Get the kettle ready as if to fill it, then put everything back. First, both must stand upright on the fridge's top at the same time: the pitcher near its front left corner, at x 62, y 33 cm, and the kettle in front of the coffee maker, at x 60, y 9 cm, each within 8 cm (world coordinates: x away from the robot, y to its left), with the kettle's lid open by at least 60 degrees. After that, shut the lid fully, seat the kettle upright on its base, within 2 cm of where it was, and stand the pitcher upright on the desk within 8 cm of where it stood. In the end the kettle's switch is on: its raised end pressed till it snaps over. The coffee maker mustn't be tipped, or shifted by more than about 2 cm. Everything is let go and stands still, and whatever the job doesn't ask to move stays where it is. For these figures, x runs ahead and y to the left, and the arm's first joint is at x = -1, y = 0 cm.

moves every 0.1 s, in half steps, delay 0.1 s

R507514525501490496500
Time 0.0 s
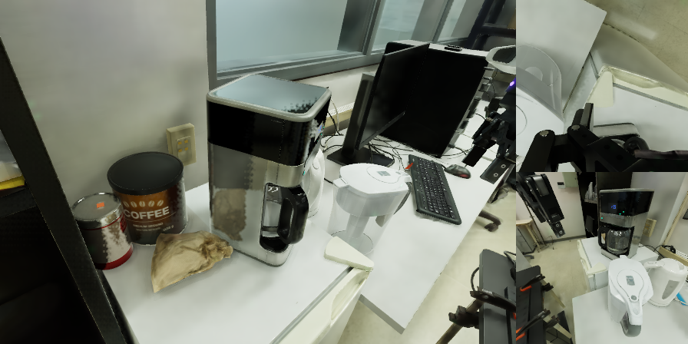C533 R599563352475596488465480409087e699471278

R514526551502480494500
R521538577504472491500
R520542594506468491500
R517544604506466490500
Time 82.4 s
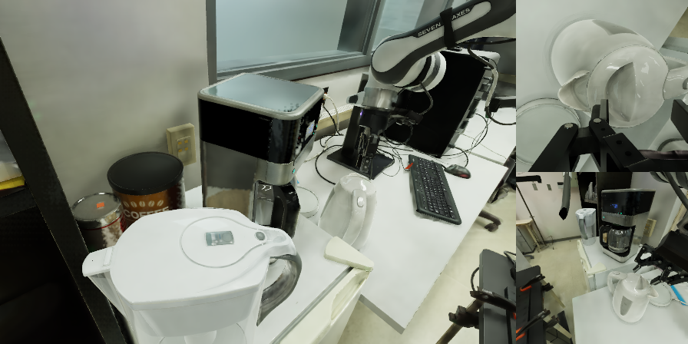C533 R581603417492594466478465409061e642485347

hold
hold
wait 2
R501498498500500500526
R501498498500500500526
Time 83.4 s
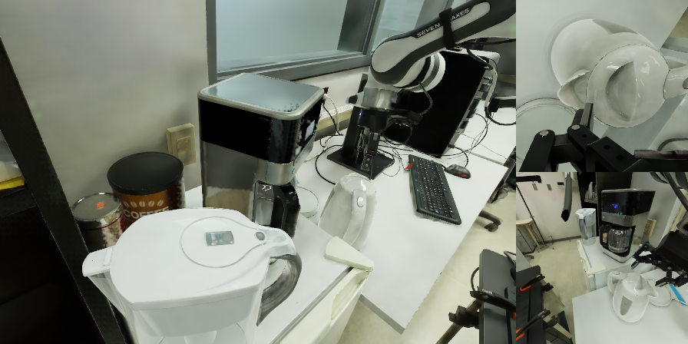C533 R581603417492594466479465409087e642485347

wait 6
R503512503503500499500
R505526509504498500500
R505528509
R503538508
R501544509
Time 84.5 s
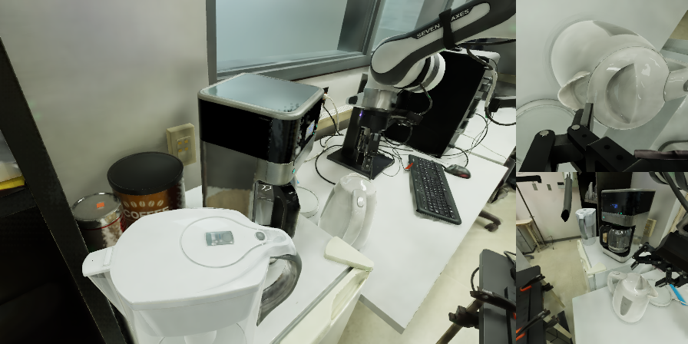C533 R581603416493594466479465408087e642485347

R501546509
R500544511
R500542511
R500538511
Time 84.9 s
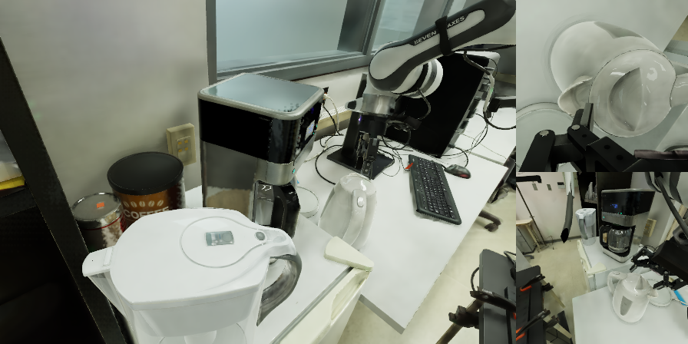C533 R582607416493594466479465409087e641486348

R498538510506500500500
R499538508506500500500
R499536508
R499532508
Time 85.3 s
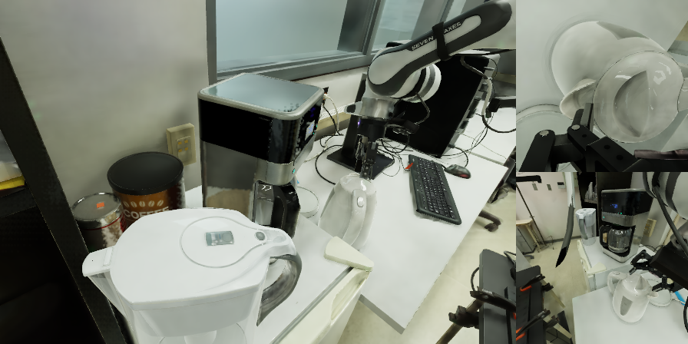C533 R582610416493594466479465408087e641487349

R498526510
R498522510
R498520510
R498520510
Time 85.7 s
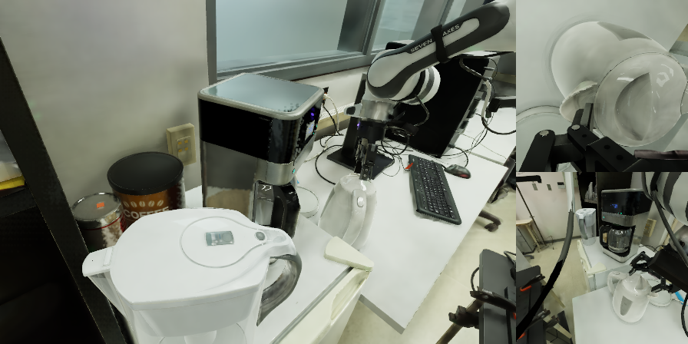C533 R582611416493594466480465408087e641488350

R498520510
R500518506
R499514504
R499506502
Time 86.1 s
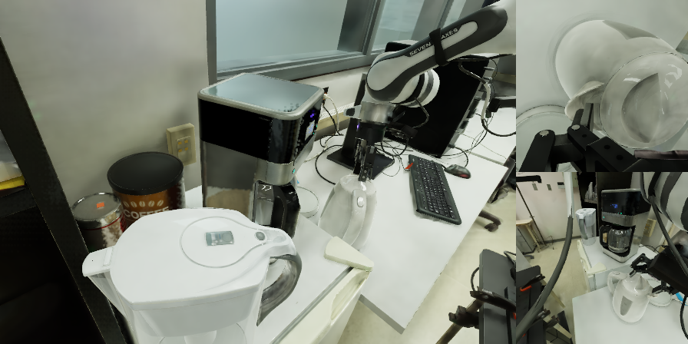C533 R582613417493594468479467408087e641488350

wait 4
R499498493
R496498483
R494498476
R495498470
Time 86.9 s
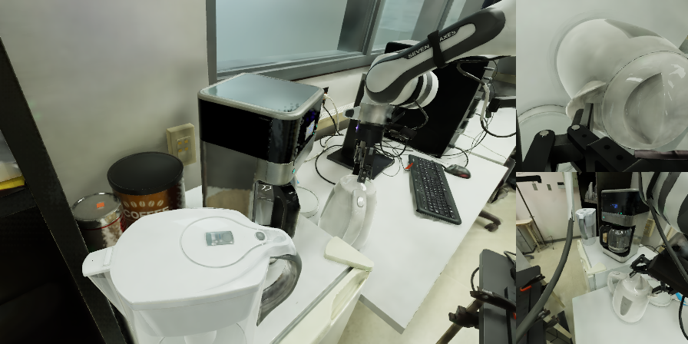C533 R581613417493595469480468407087e640488350

R496492468
R498486467
R499478471
R499472476
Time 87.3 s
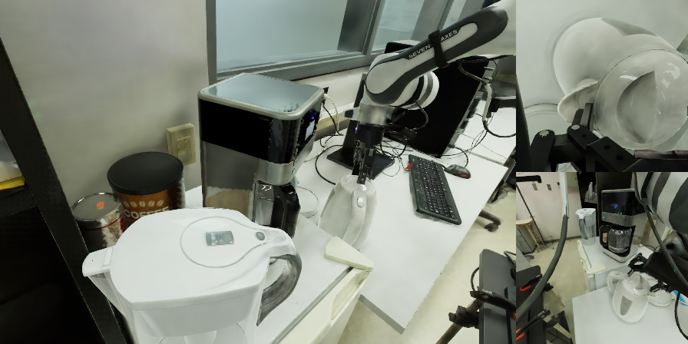C533 R580613416493595469481469407087e640487349

R501472487
R503474497494504500500
R506484502494504500500
R507492505491504501500
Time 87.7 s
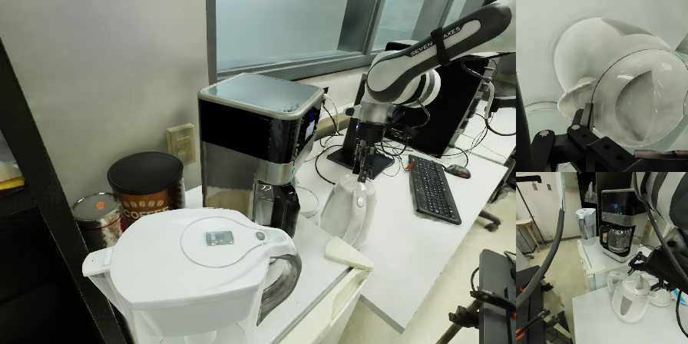C533 R581612416493595470481469407087e640487348

R503500503491504501500
R498510499491502501500
R494508489491502501500
R490504481493502501500
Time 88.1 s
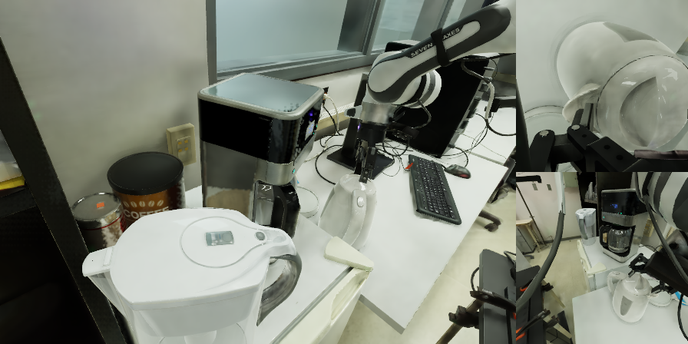C533 R582613416494595470480469407087e640487348

R487496478493502501500
R486492471495502502500
R486484471495502502500
R488476471493502501500
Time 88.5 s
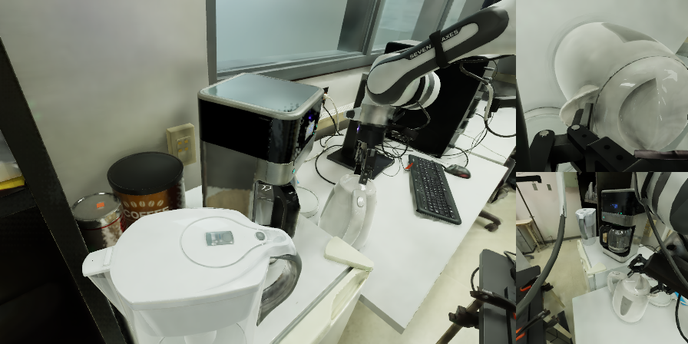C533 R582613416494595469480469407087e640487348

R490468472493504501500
R492460471493504501500
R492454471493504501500
R494450467493504501500
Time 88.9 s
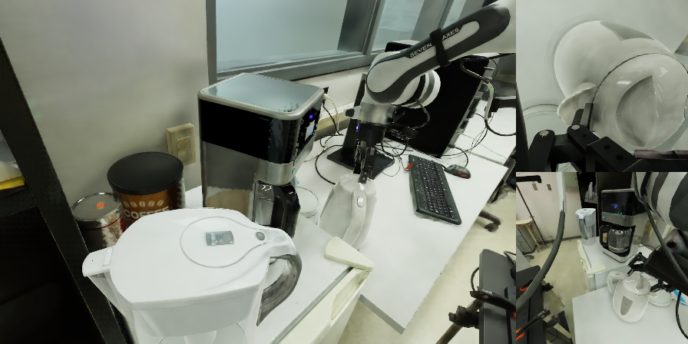C533 R581612416494595470481469407087e640487348

R495456481488504504500
R499462493481504503500
R502470505477504504500
R503476520476504506500
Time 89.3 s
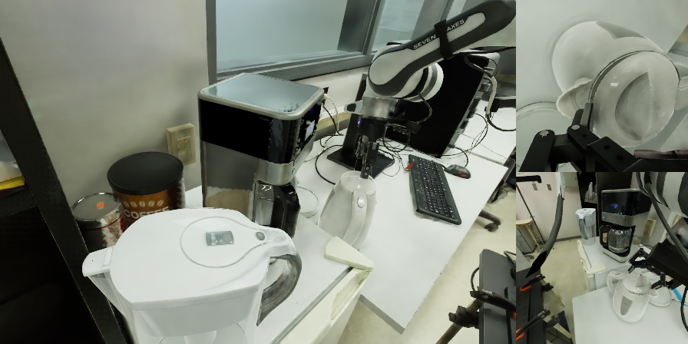C533 R581608415494594468480467408087e641486347

R500498522480504507500
R495520517484502507500
R489530500487502506500
R484528487490502504500
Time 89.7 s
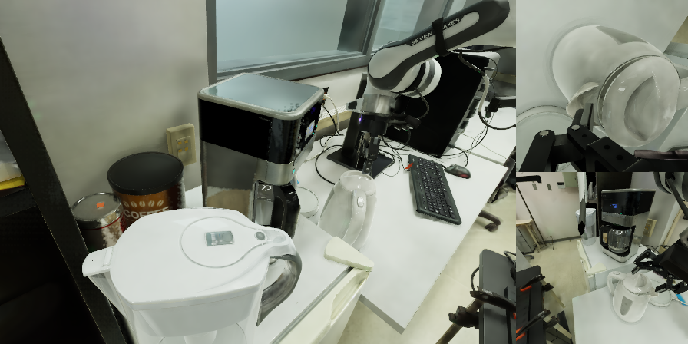C533 R583608418493593463480462410087e641488350

R481514473491502505500
R477502467493502506500
R478484468498502506500
R481474471503502503500
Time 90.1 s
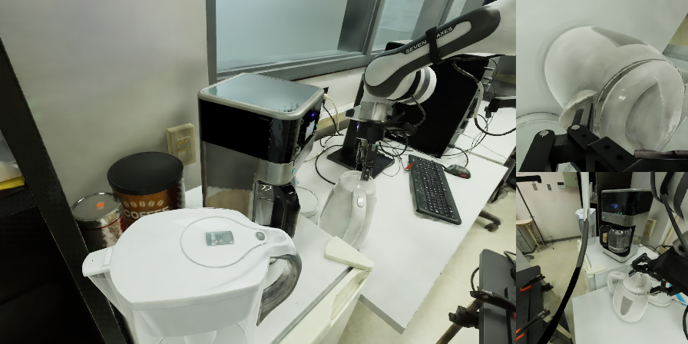C533 R582612415493591460480460411087e640490351

R485458468510502502500
R488446465515504500500
R491438458519504497500
R496434447522504494500
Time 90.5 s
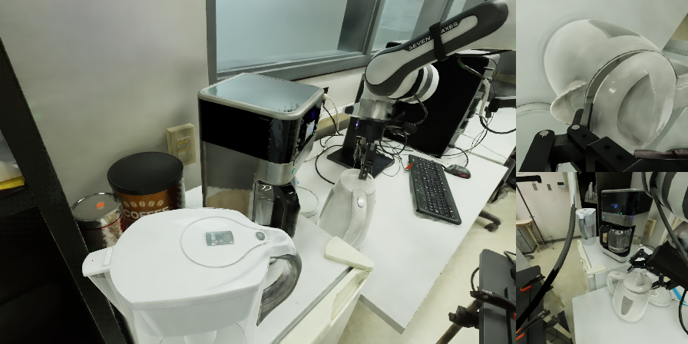C533 R579608414492594467481466408087e640485346

R497438438525504493500
R499444433525504493500
R501452427525504493500
R504458426525506493500
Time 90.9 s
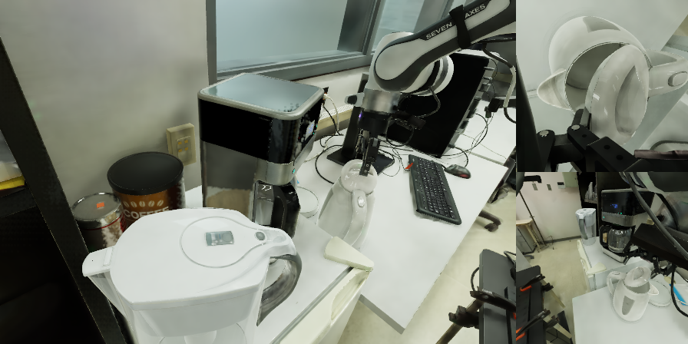C533 R577601409495597478481477405087e641478338

R506464431523506492500
R507468434520506493500
R512476464515506495500
R516482491512506496500
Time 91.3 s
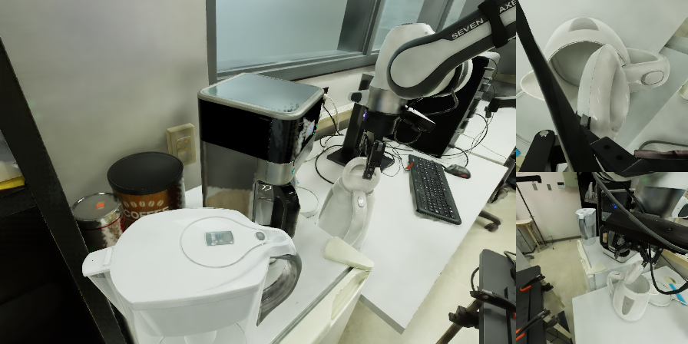C533 R575596400498599490480490403087e642471327

R519486512508506497500
R518490520505506498500
R514492519504506500500
R508492518
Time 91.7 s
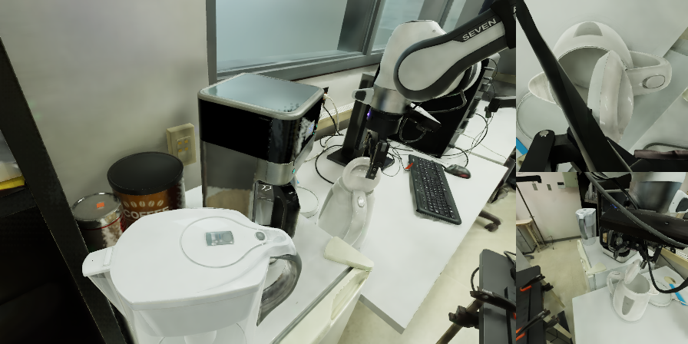C533 R578596402499600493480493402087e643470325

R506492517
R505492519503504499500
R504492517
R501492513
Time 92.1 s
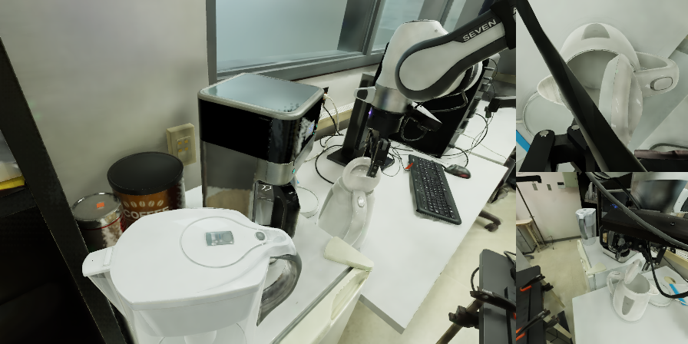C533 R579595404499600495479494402087e644470325

R498492510
R496492509
R497494507
R500496504
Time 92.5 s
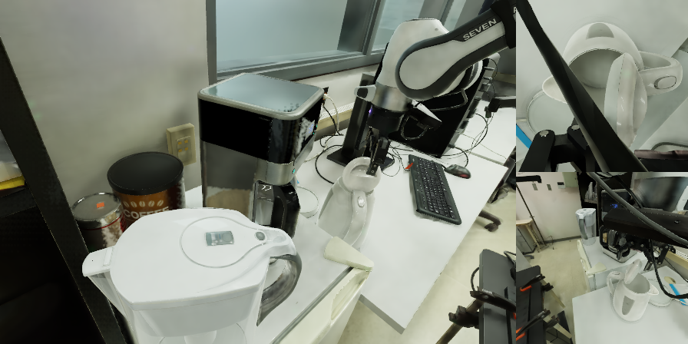C533 R579595405498600495479495402087e644470326

hold
hold
R500502496
R500502496
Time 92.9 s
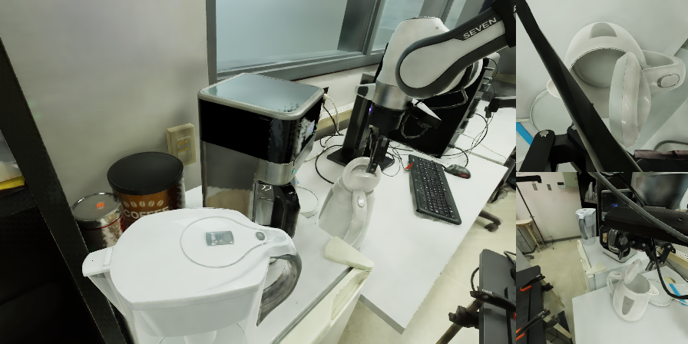C533 R579594406498600496477496403087e644470326

R500502496
hold
hold
hold
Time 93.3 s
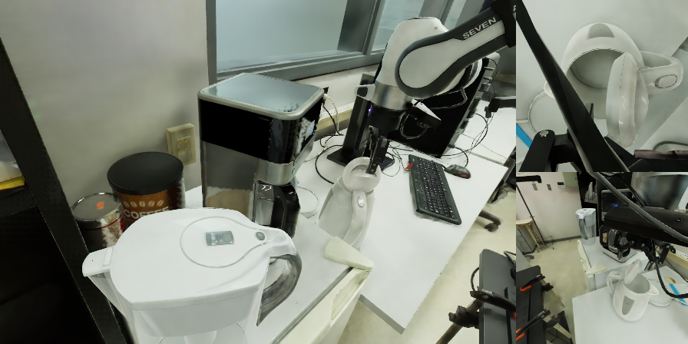C533 R579594406499600495477495403087e644470326

hold
R498474499500502500493
R499448497502504501493
R496430488506514502495
R495422474509526506500
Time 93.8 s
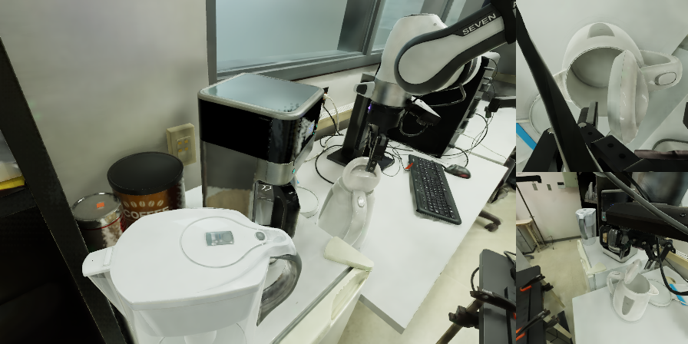C533 R578592406499600495476495403080e644470325

R496438462510536506500
R499458450510544508500
R501482444510548508500
R501494449510550508500
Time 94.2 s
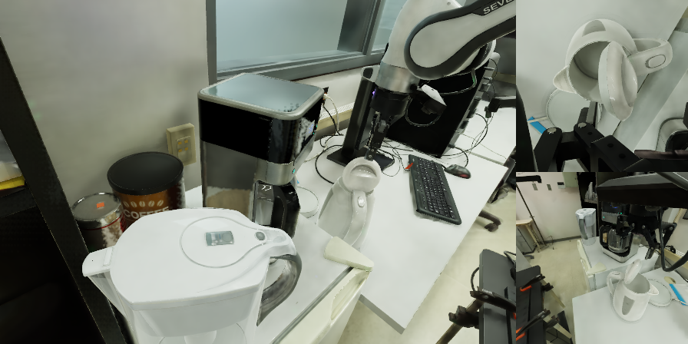C533 R576583403497600499456498410080e647467319

R501500453512552509500
R502502458512552509500
R505502461512552507500
R505502461512552507500
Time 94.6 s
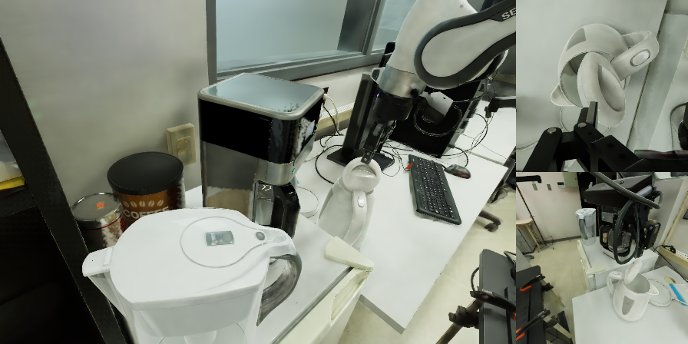C533 R575584399495600504434499425080e648465315

R506500464512552507500
R504502463510552508500
R506504464510552508500
R505506465510552506500
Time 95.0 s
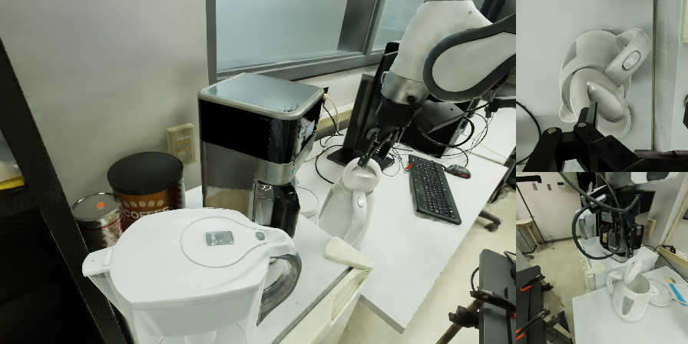C533 R575585396496600508418501443080e649465312

R506514468512552507500
R504518469512552507500
R505528472512552507500
R505534476512550507500
